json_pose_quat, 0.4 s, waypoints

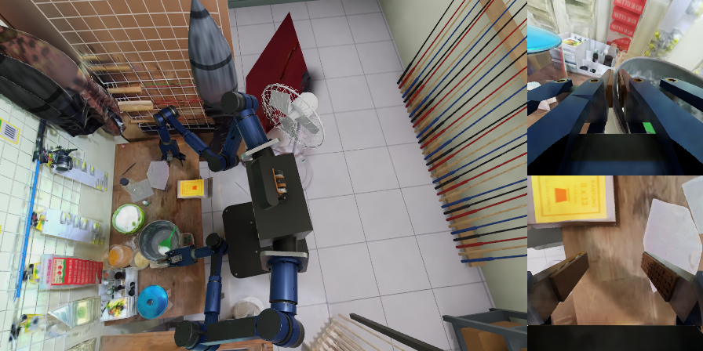R 417 -419 77, 6 30 -95, 98 -18 0, 67. L 510 94 154, 94 -4 -34, 6 -96 27, 5. Camera 47 254 1516, -7 -34 -94, -98 19 0
{"right": {"position": [0.417, -0.419, 0.077], "rotation": [0.099, -0.758, -0.633, -0.120], "gripper": 0.067}, "left": {"position": [0.510, 0.094, 0.154], "rotation": [0.094, 0.811, 0.102, 0.568], "gripper": 0.005}}

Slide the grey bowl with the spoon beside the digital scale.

{"right": {"position": [0.415, -0.419, 0.075], "rotation": [0.101, -0.758, -0.634, -0.118], "gripper": 0.068}, "left": {"position": [0.511, 0.078, 0.167], "rotation": [0.100, 0.815, 0.087, 0.564], "gripper": 0.000}}
